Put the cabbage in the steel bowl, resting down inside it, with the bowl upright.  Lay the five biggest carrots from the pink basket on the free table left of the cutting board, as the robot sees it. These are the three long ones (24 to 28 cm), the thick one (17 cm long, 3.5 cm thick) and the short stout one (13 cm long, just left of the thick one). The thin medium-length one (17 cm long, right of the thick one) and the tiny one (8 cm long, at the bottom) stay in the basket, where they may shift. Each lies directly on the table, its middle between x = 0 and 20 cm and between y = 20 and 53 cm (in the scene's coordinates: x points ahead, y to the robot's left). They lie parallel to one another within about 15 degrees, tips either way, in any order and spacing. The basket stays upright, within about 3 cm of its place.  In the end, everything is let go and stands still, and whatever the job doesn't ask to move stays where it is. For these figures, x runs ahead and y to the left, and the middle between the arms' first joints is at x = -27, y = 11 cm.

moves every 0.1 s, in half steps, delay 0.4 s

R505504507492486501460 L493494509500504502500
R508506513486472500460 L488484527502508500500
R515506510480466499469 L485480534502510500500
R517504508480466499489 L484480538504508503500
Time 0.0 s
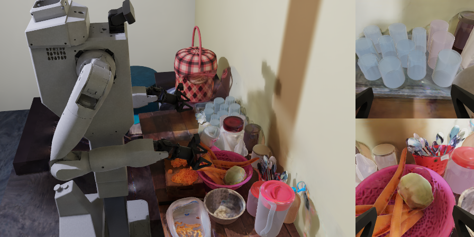C534 R534778583592535515515502401089e377770563 L517782703591538514515501401089e360769675

R516506512482466501500 L486482528502510502500
R516506514482466501500 L486480526502510502500
R518506517480466499500 L484482530502510502500
R518506515480466499500 L485480534502510500500
R520506517482466499500 L486480530502510500500
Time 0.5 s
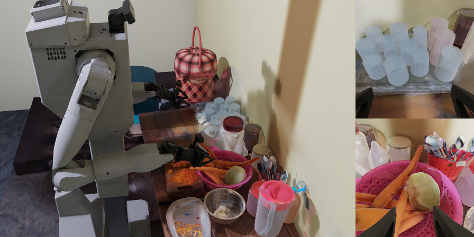C534 R536780585586539532539490408043e384770546 L514779707591540508508501400089e358768681

R520506517482466499500 L486480530502510502500
R522506517480466499500 L486480528502510502500
R522506517480466497500 L486480530502510502500
R524504516482466497500 L486480528502510502500
R522504515482466499500 L486480530502510502500
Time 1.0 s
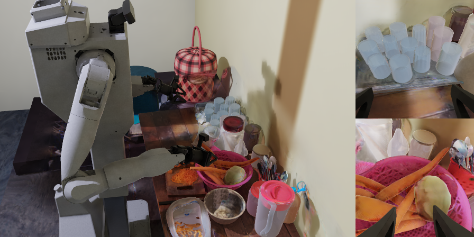C534 R540783590573548550565478427043e399767526 L510776714591542499498501400089e354766691

R519502511482466499500 L486480528502510500500
R517500508482466497500 L486480528502510500500
R515500506482466497500 L486482528502510502500
R513500508482466499500 L486482530502510502500
R515498508482468499500 L488480531502510502500
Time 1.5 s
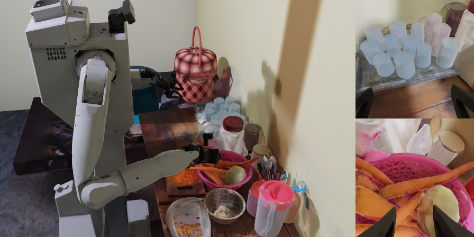C534 R544786594554558561584469455043e418761512 L505773720589545491489501401089e351762702

R519498509482468497500 L486482528502510502500
R517498508484466498500 L486482528502510502500
R517500510484466500500 L486484530502510502500
R519498511482466497500 L486484530502510502500
R518496513484466498500 L488482531504510501500
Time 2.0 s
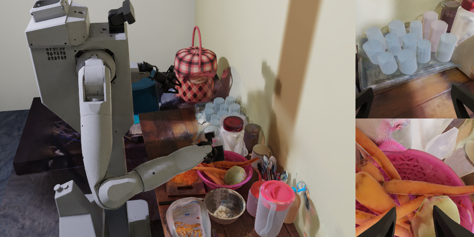C534 R547787597535569564593465487043e436754504 L501769726586547483480501402089e349757711

R516496512484466500500 L488482529502512500500
R519500511484466500500 L486482528502512502500e501486524
R518500515484466498500 L488482531502510502500e503490521
R518498517484466498500 L489482533502508500500
R513498522486466500500 L488482531502510500500
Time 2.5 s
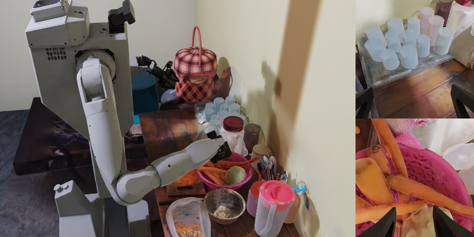C534 R549789599514579559592467522043e452749505 L497766732583550475470501405089e347752719

R515500524486466500500 L488480531502510500500
R517500521486466500500 L488482529502510502500e505490519
R515500522486466500500 L488482529502510502500e508496515
R515500522484466500500 L490480531502508500500
R513502524484464500500 L490480531502510500500
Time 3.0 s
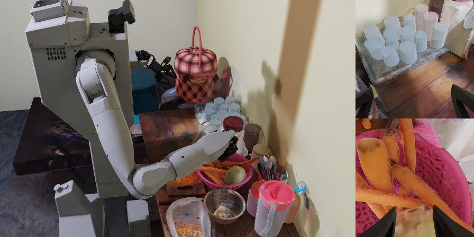C534 R552791599497588547581475553043e466746510 L492763739579552467461501408089e346748725

R514502526486464500500e558474532 L488480529502512500500
R515502524486466500500e561468529 L488480531502510502500e510496516
R518500519484464502500 L488482531502510502500e513502510
R522494517486464500500 L492478531502508498500
R516498527488468500500e552466532 L492480529502508498500
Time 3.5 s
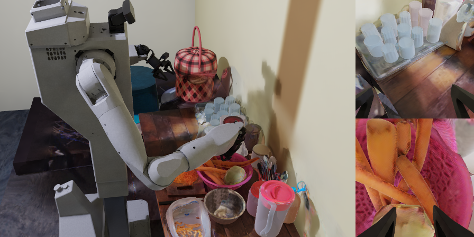C534 R555793602484594529561487578043e479743519 L488760745574554460453500412089e346745730

R507504523488472500500e550460521 L492484525502508500500
R508502515490476501500 L495484520502506500500e513504508
R514490512496488499500 L498486514e515516494
R508494513498490500500e529468506 L502486512500502498500
R500504514496484501500e533460507 L498488514500504498500
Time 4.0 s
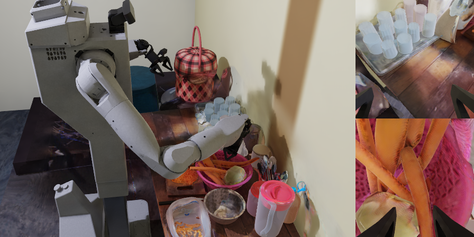C534 R558795604477597508537501593043e491737526 L484757751569557454445499416089e348743734

R505502511494482501500 L497488518
R514492512494484499500 L497486518502504498500e512506504
R508496515496486499500e528466514 L498488512e514510500
R495504518500492502500e521472505 L505488511
R499498510 L505488505
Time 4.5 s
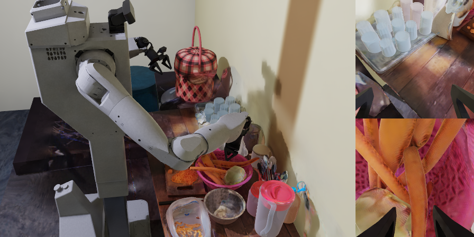C534 R559796606475597498524508597043e498729529 L482756754566558452442499419089e349744735

R505490507 L503492505
R497498508 L503494505
R493502507 L503492505
R495502505 L502494502
R496502501 L502496502
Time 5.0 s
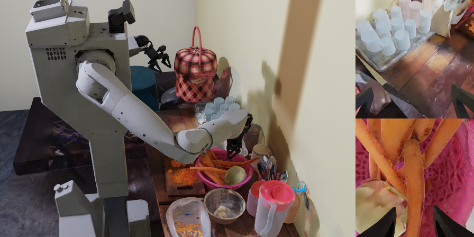C534 R561795607476597493518511598043e503725531 L481755755564558451440498420089e350744736

hold
hold
hold
hold
R494520499
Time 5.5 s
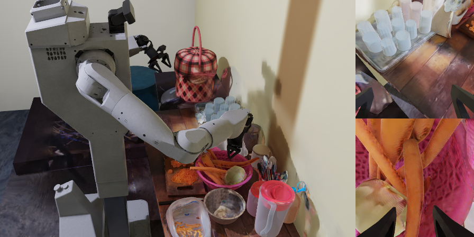C534 R561795607476597494518510598043e503725531 L481755756565558451440499420089e350744736

R488540498500498500500
R486548498
R481554493498498500500e501496496
R484546498e507490497
R495530493
R510512499
R504520499
R498518498
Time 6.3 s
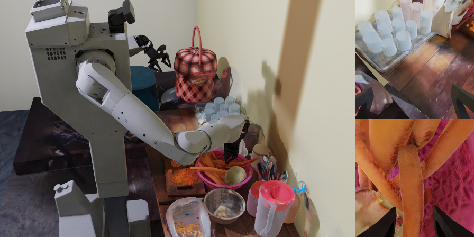C534 R557805607475597494515510598043e502726531 L481754756565558451440499420089e350744736

R498508500e504494501
R498504500500500500460e504494501
R500500498500500500460
R504496501500500500473
R504496501500500500474
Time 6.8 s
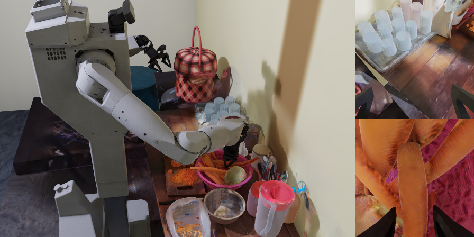C534 R557809606477597494516510598043e502726531 L481754756565558451440499420089e350744736

R502498500500500500474
R502500500500500500474
R504480501
R504460499
R506442503
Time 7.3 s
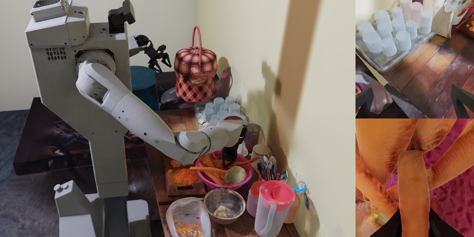C534 R556811606476597494515510598027e502725530 L481754756565558451440499420089e350744736

R508434501
R506420501e519450478
R499408506e521440479
R505394511
R506392513
R503438507
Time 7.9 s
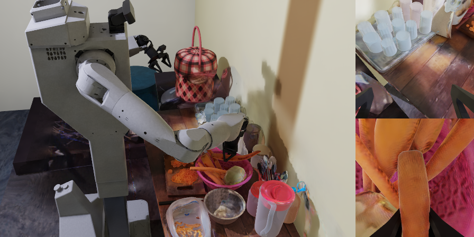C534 R556800608475597494515510598027e504721529 L481754756565558451440499420089e350744736

R500482500e507476493
R499502496e505484497
R497508493
hold
hold
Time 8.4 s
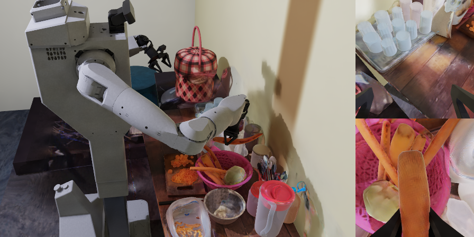C534 R557778611477597495515509599027e508711526 L481754756565558451440499420089e350744736

hold
hold
hold
hold
hold
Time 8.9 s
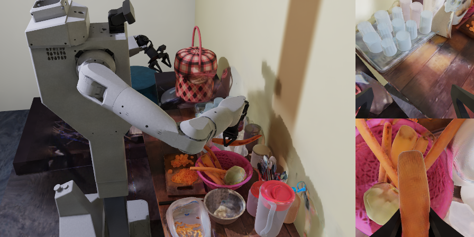C534 R555780610476597494515510598027e508709525 L481754756565558451440499420089e350744736

R472474526504496501490
R444450555508490501490
R436446568510488503490
R449456561510490501490e521462511
R452468556508490501490e520460513
R473474535504494499490
R474474543506494499490
R460482551506492501490
R447484563508490503490e516492529
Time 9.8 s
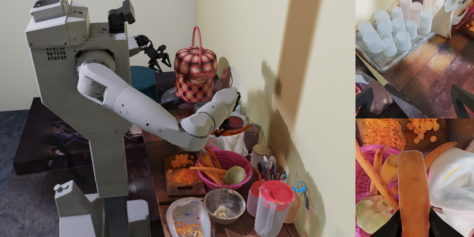C534 R544772621474597498509504600027e509706526 L481754756565558451440499420089e350744736

R461490549506492503490e513488522
R468492544506492501490
R462496551508492501490
R451498562510490503490
R463498547506492503490
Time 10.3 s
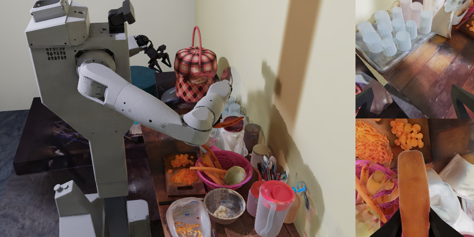C534 R535768631473596501503499600027e512703529 L481754756565558451440499420089e350744736

R463502549508490501490
R458510555510490501490
R451514564510488503490
R463510545506490503490
R463510549506490503490
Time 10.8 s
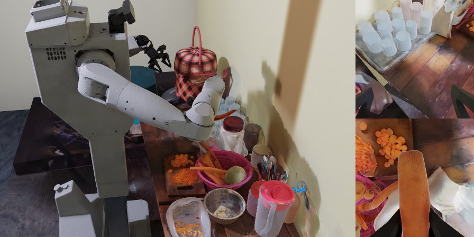C534 R527766643473596505497494600027e514704536 L481754756565558451440499420089e350744736

R460518555508490503490
R455524560510488503490
R463516545508490503490
R464520543506492503490e493538533
R462524551506492501490e490544541
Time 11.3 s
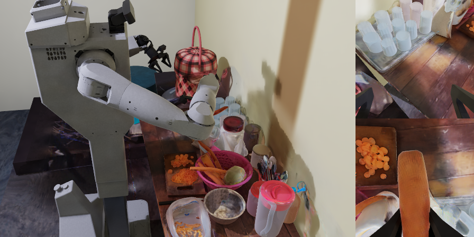C534 R519769654470595509490488599027e515708543 L481754756565558451440499420089e350744736

R457530563508490503490
R462522543505490505490
R461520545508490503490
R464528552508492503490
R461534559508490503490e481548550
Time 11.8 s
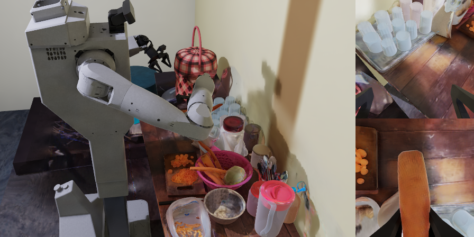C534 R513774665469594513484482597027e515715551 L481754756565558451440499420089e350744736

R465520546506492503490e482542538
R455524544505492505490
R458530551506492503490
R463532559508490501490
R468516544508492503490
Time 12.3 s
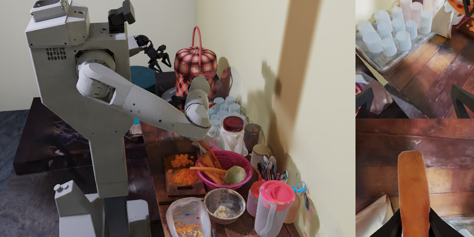C534 R506780677467593516478476595027e513722561 L481754756565558451440499420089e350744736

R461516545508492503490e479534537
R462526551508492503490e473540545
R455536560507490505490
R458524542505492505490
R459518547506492503490
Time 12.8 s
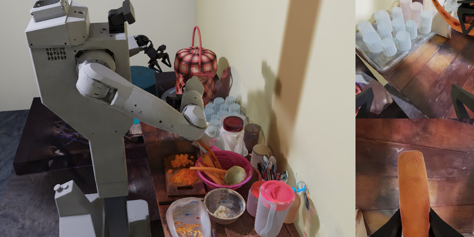C534 R498786688464592518472471592027e509728570 L481754756565558451440499420089e350744736

R462522553508490501490
R463532559508490501490
R466516544506492503490e472528538
R459518545505492505490e466532540
R456526554507492505490
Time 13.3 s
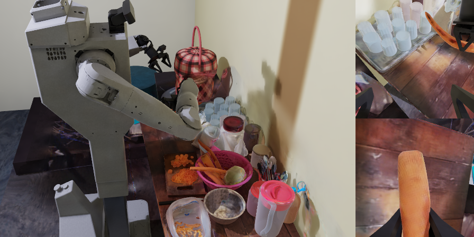C534 R490794698461590520467466588027e504735580 L481754756565558451440499420089e350744736

R457536559508492503490
R461516545506492503490
R462520543508492503490
R465534546508490503490
R467544546508490503490
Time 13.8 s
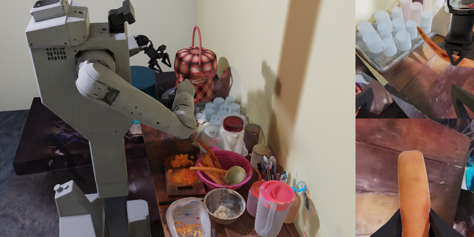C534 R485800710459588522463462584027e499740590 L481754756565558451440499420089e350744736

R464526537506492503490
R468526524
R482530516
R491532509
R491526507
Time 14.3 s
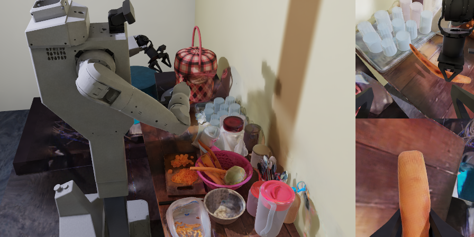C534 R479808720456587524458456579027e493743599 L481754756565558451440499420089e350744736

R489520508
R486514510
R484512510
R485512508
R487512508
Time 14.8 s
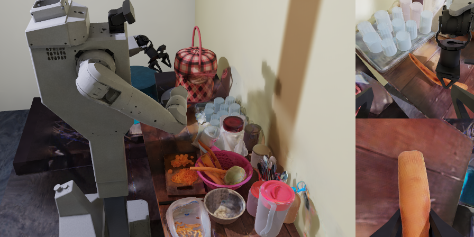C534 R477815722456586524457456579027e489745603 L481754756565558451440499420089e350744736

R489512508e483512508
R489506507502498500515e485510506
R485502506502498502515
R489498505502498502514
R491496505
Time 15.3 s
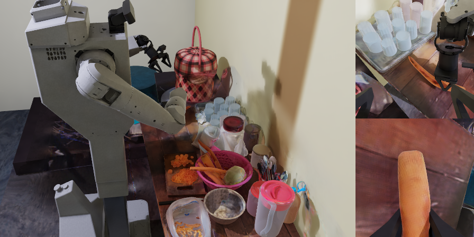C534 R476819723456586524457456579027e488746605 L481754756565558451440499420089e350744736

R493496505
R493496505
R493498503
R495498503
hold
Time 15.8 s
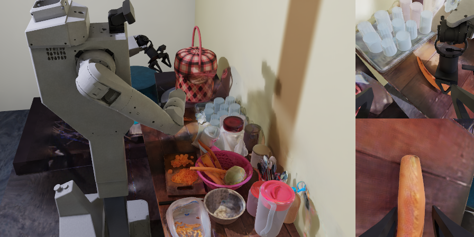C534 R475820723455586524457455578041e486748605 L481754756565558451440499420089e350744736

hold
hold
hold
hold
R522462485
